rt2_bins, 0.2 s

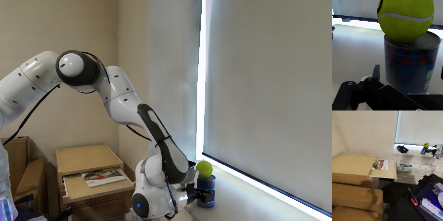R 466 -569 114, 95 -26 -20, -26 -96 -1, 90. Camera -381 -818 529, 89 44 -12, 44 -90 1

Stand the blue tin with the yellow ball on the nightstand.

0 134 126 127 129 128 127 0
